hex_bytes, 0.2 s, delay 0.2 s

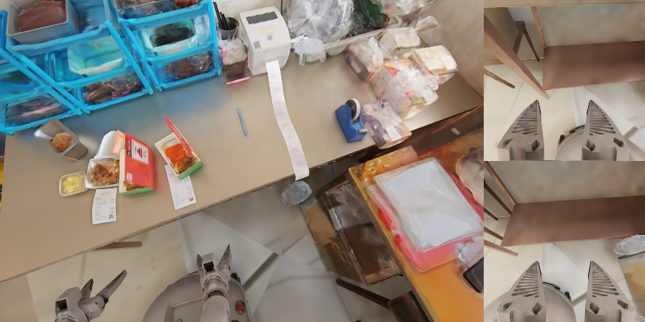R -120 916 -53, -16 87 48, 96 2 28, 119. L -534 901 -144, -11 85 51, 97 -2 24, 119. Base. Camera 725, 0 93 36, 100 0 0

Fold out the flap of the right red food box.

80080080080080080001A80080080080080080002887A7DD821
